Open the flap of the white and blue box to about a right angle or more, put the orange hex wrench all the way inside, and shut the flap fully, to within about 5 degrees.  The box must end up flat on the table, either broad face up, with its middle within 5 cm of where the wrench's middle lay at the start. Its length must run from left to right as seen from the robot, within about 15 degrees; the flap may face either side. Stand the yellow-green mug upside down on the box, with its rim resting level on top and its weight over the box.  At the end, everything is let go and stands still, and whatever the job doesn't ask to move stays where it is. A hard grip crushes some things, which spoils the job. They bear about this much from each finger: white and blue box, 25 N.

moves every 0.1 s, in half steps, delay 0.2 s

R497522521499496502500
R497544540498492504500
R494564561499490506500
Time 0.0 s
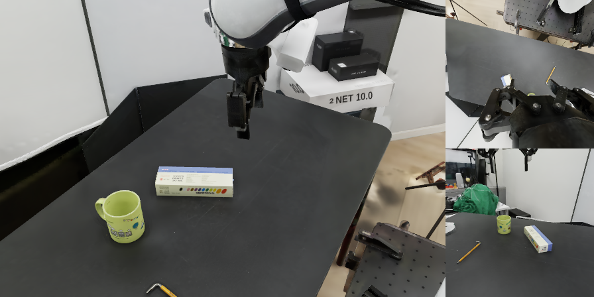C538 R509602397512599505468508406087e585506313

R493560558499490506500
R492564560498490508500
R488566563498488508500
R487568569498486510500
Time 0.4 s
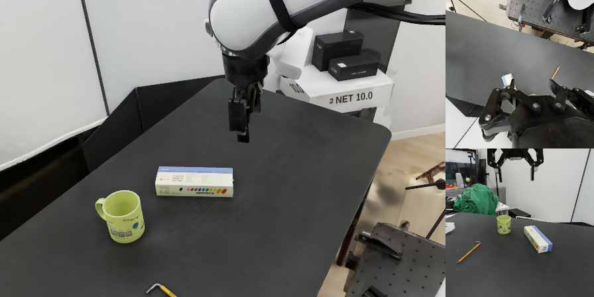C538 R509609403511599505471508404087e581505317

R488556558498490510500
R487556565498490510500
R485558570498488510500
R483564578499488511500
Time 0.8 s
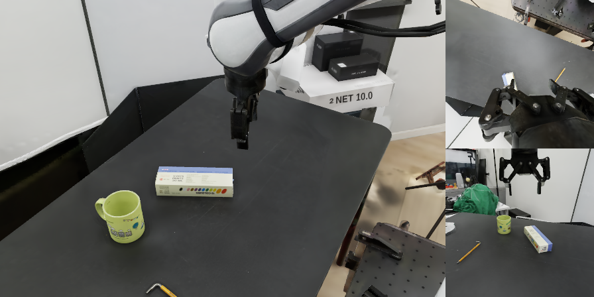C538 R509619410508600504476506403087e575506323

R487552569498490508500
R487556571499490506500
R485558575500488509500
R483566583500488509500
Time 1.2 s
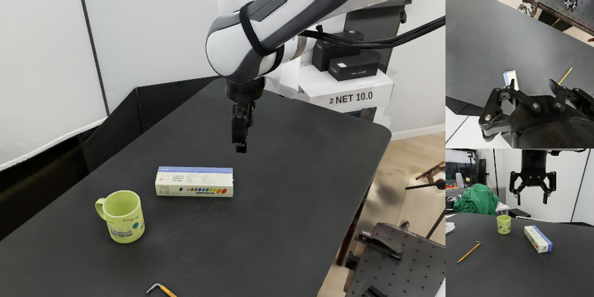C538 R508627418504600503481503402087e568507330

R488554572500490509500
R489558575501490507500
R486560577500488509500
R485566584500488509500
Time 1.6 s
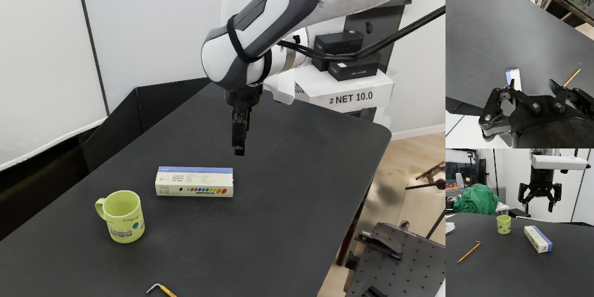C538 R507636426501600502486502401087e560511337

R487554571501490507500
R487562571501490507500
R481566568500488509500
R480572570501486512500
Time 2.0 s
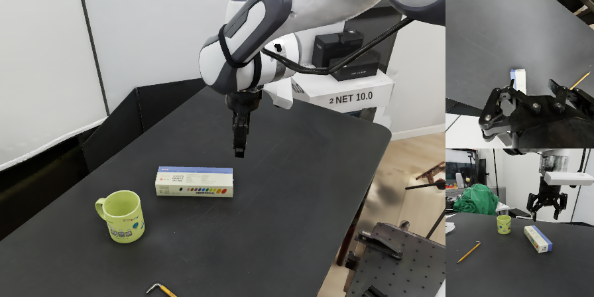C538 R507645434499600501491500400087e553515345

R483562565502488510500
R485560550503492508500
R485554537501494507500
R485548528501496507500
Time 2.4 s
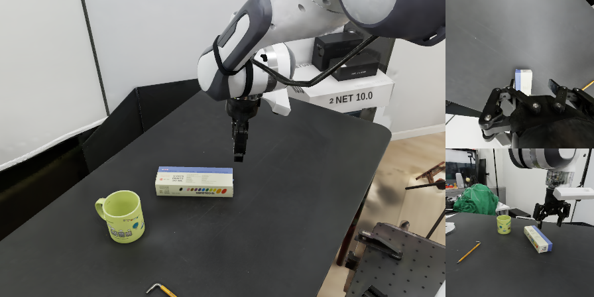C538 R506654441496600499496499400087e548521352

R485540524504498506500
R487534523504498506500
R488526521504498506500
R489522519504498506500
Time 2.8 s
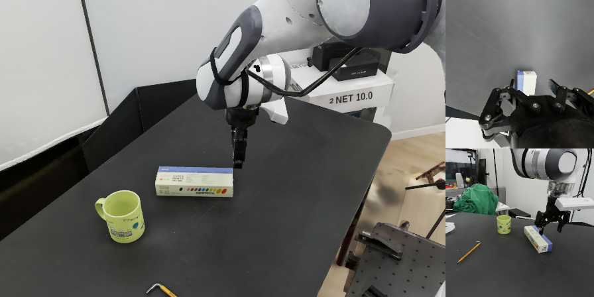C538 R505662443496600499498499400087e545526357

R491520520504498506500
R491520520504498506500
R492520518503498508500
R492514518501498507500
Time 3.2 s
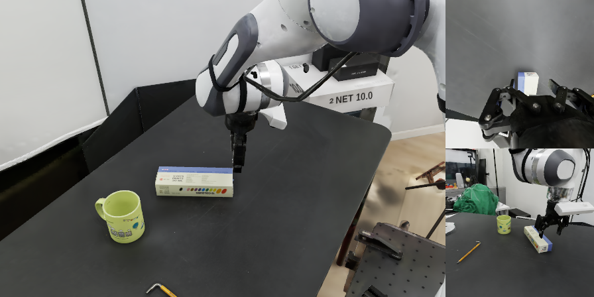C538 R505665443496600499499499400087e544527359

R492508518502500505500
R490502517504500506500
R489500515504500506500
R490500513504500506500
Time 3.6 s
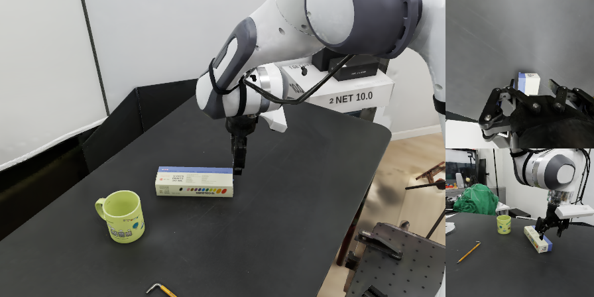C538 R505668444495600499499499400087e544529360

R491500514502500505500
R494500513
R496500509
R497502505
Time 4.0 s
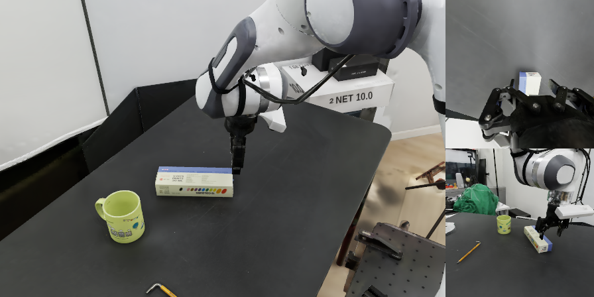C538 R504667445494600499499499400087e544529360

hold
hold
hold
hold
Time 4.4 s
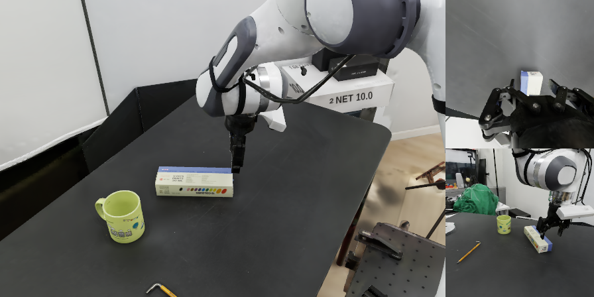C538 R504668446493600500499500400087e544529361

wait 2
R517518515500500500460
R532538530500500500460
R539546536500500500460
R528562531500500500460
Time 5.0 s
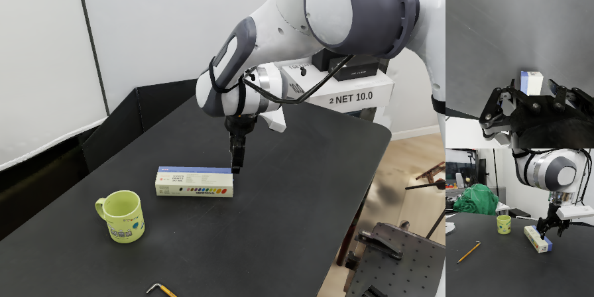C538 R505669447493600500499500400076e544531362

R511568518500500500460
R496552509500500500460
R489548504500500500469
R488542503502500501478
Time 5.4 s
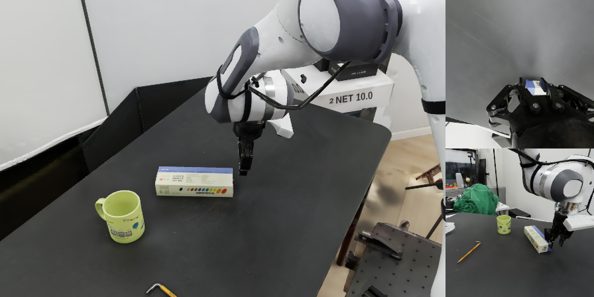C538 R510677450493600500499500400045e544535367

R489538504502500501487
R491534505
R493528506
R493522506
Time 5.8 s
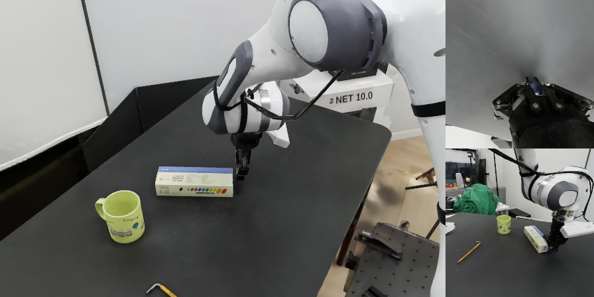C538 R508683450493600500499500400018e542539369

R491514505
R489508504
R488506503
R487508500
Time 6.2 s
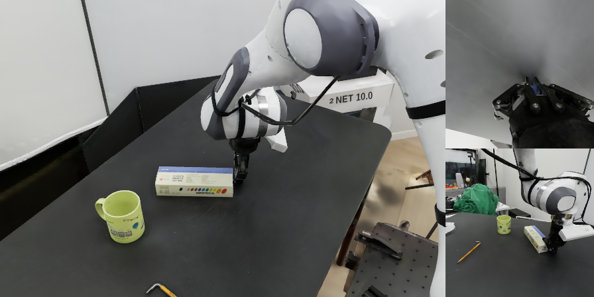C538 R507686450493600500499500400018e541541370

R491510500
R494514499
R496514498
R496514498
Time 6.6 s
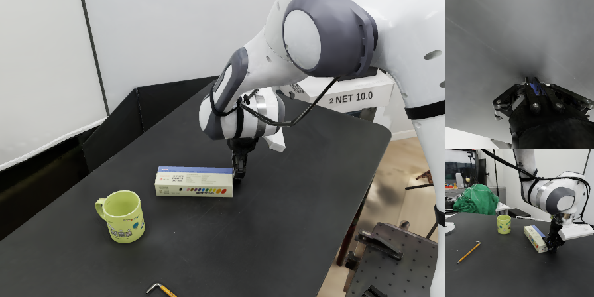C538 R506686451492600501499500400018e540542371

R496514498
R496514498
R496514498
R497514496
R497514496
R497514496
R497514496
R497514496
R500514496
R500514496
R500514496
R500508496
R500504496
R500504496
R500504496
R500504496
R500504496
R500504496498500499490
R500504496498500499490
R500504496498502499492
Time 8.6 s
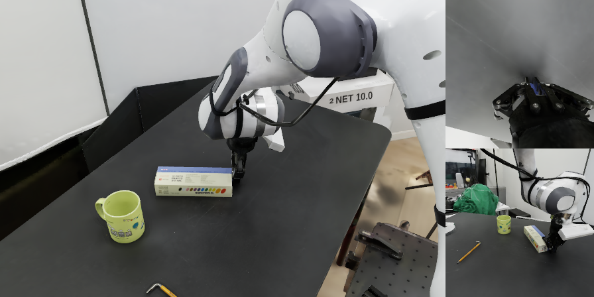C538 R505686451492600501499501400017e540542371

R504504497
R504504497
R504504497
R504504497
R504504497
R504504497
R504504497
R504500497
R504496497
R504492497499502493500
R506490496499502488500
R511488496499502479500
R513486495497500472500
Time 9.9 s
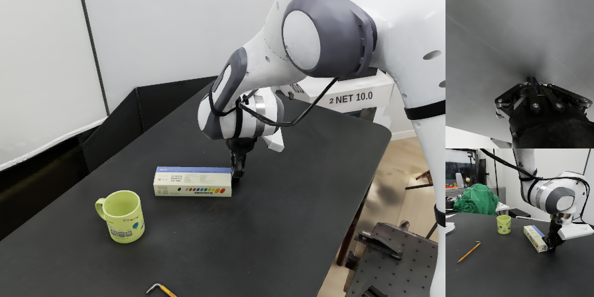C538 R505686451492600501499501400008e540542371

R518484489496508465500
R521484483496518461500
R523484473494528460500
R526482468494534462500
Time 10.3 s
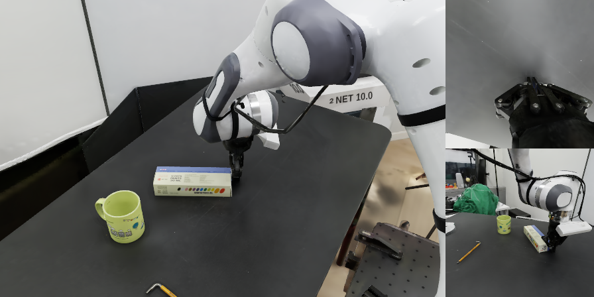C538 R506686451502600500497501400008e536543368

R528482464493536464500
R532482464494540466500
R533482462493540468500
R534480461491542467500
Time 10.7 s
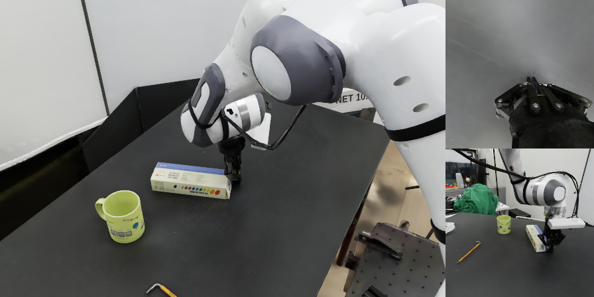C538 R506685446517598496479499402008e529545364

R535480459490542469500
R535480459490544469500
R532478460489544471500
R530478459489544473500
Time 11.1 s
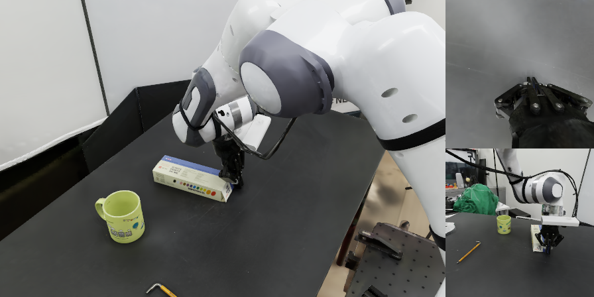C538 R508685442525596487459499409008e526547363

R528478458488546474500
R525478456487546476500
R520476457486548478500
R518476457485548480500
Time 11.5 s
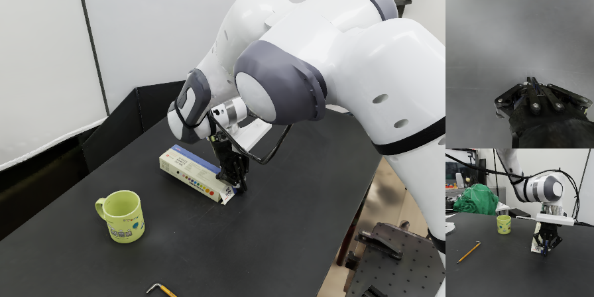C538 R510685437530593478443499418008e525550363

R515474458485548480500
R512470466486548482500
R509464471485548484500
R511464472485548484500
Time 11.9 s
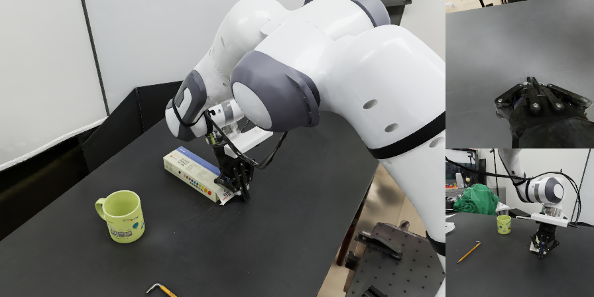C538 R511685430531588465427499432008e524553364

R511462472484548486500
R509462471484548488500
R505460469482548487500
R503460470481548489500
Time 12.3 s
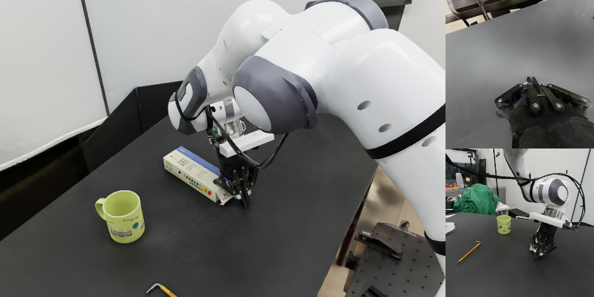C538 R511685425527584452414499449008e525555367

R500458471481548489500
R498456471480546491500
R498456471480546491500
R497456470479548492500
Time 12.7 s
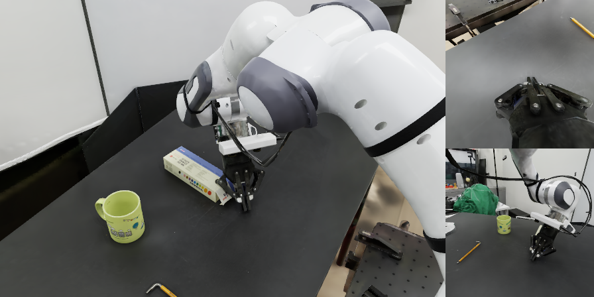C538 R511685420516578440404499472008e527557370

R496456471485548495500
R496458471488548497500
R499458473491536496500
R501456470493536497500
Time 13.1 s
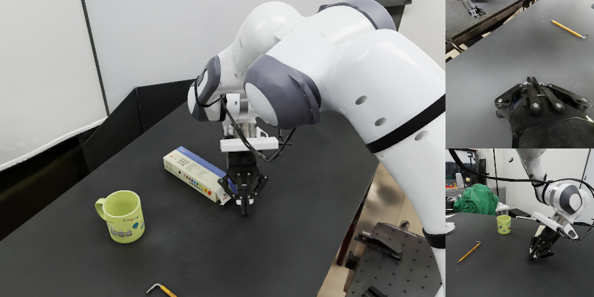C538 R510685418505574433400499491008e529558373

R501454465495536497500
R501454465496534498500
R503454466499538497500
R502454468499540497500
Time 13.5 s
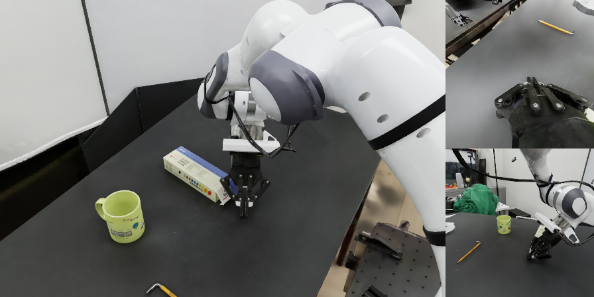C538 R509685416495572431400499507008e531557373

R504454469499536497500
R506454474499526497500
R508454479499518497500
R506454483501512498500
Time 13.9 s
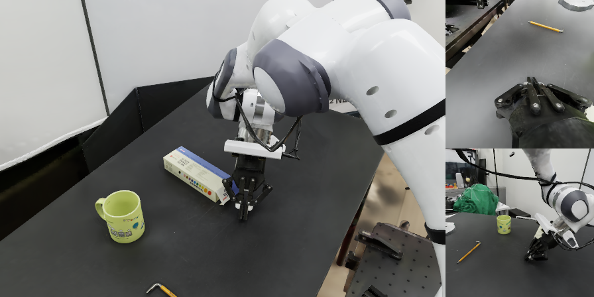C538 R509685413484572432402499522008e532553373

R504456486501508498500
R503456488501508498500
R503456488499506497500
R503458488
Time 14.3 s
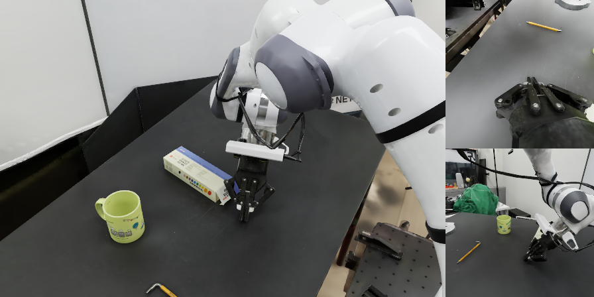C538 R509685412482572433403500526008e533551372

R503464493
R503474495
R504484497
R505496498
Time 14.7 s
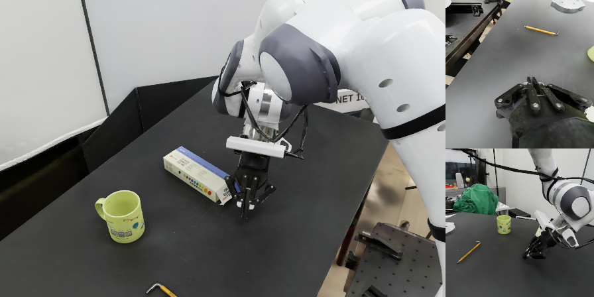C538 R509681411480572433404500529008e534548371

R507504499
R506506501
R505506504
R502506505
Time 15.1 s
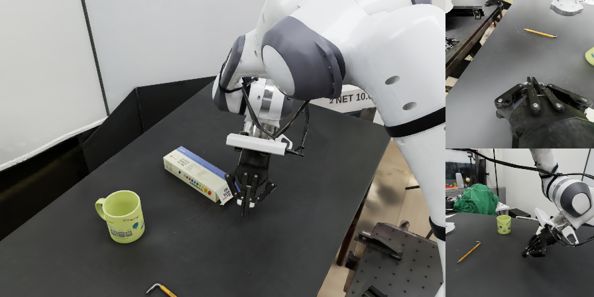C538 R509679410481572433404501528008e534546370

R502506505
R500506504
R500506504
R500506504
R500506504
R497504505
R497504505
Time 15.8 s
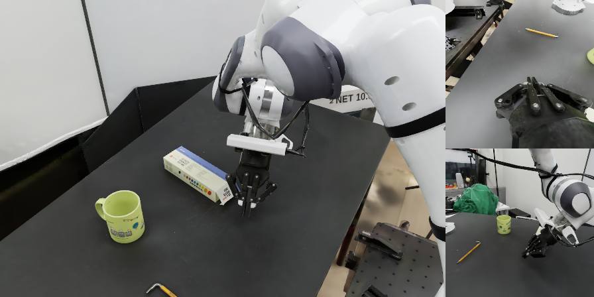C538 R510679410481572433404501528008e534546370

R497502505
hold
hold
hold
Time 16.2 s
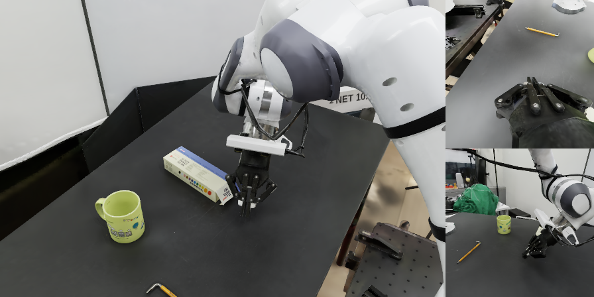C538 R510680411482572433404501528008e534547370

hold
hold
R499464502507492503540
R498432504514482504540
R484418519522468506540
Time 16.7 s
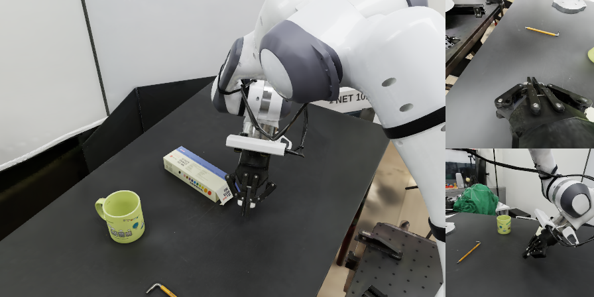C538 R509680411482572433404501527009e534547370

R469414529529460509540
R456434541532456511540
R452456550534452512540
R453474558532452511540
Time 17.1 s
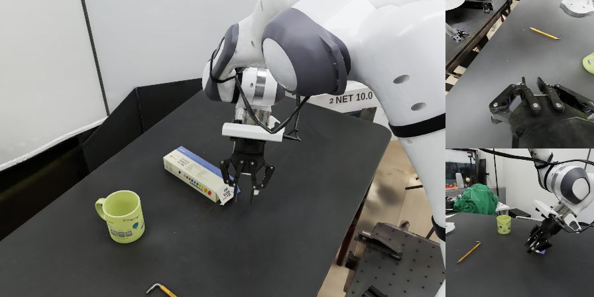C538 R507671416490578439401498514040e534542366

R453484562532450511535
R452488566532450511527
R451490567532450513518
R448494568532450513510
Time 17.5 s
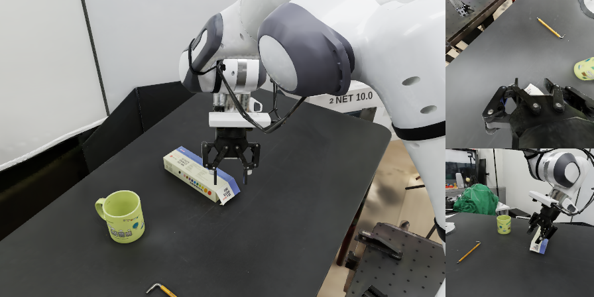C538 R499665426501588453401494487078e531540362

R446498568532450513500
R444504567532450513500
R444508567532450513500
R443514566532450513500
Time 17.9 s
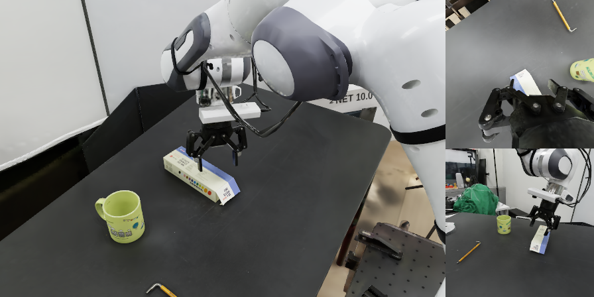C538 R492664435504594467406492466088e530540360

R443516566532450513500
R442520563532450513500
R445520560530454512500
R459516545522464510500
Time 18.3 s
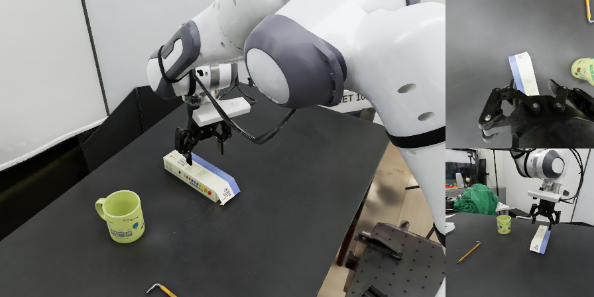C538 R484664445504599484417495444088e527542360

R466520535514474507500
R473524529509480504500
R474526528507486503500
R477526527505488503500
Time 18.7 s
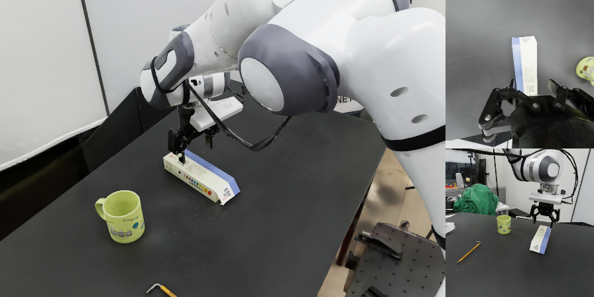C538 R478667451502600495427498432088e525545360

R480524524505490504500
R483522523505490504500
R484520521505492504500
R484518519503492504500
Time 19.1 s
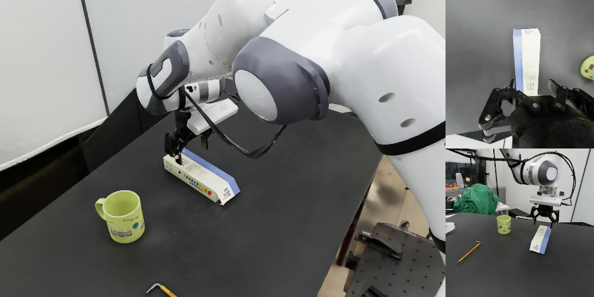C538 R475669453502600498430500429088e524548361

R483518518502492505500
R486514516502492505500
R490510513502494505500
R493506510502494505500
